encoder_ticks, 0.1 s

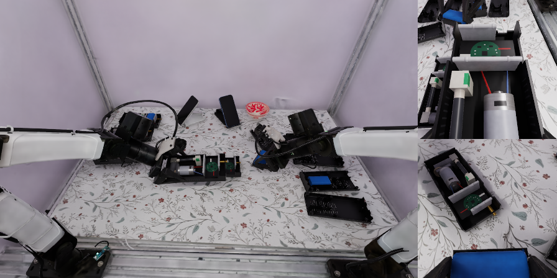R joints 28 91 52 -10 -22 -21, 326 -154 106, 37 62 -69, 85 -53 -2, 73. L joints -32 85 48 -11 43 43, 240 109 137, 5 -84 -54, -100 0 -9, 84. Camera -186 2 643, 74 4 -67, 4 -100 -1
2368,3078,2635,1938,1796,1808,73,1682,3015,2589,1926,2540,2535,84

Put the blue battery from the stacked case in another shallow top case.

2308,3061,2622,1968,1820,1836,57,1684,3108,2688,1938,2550,2535,71
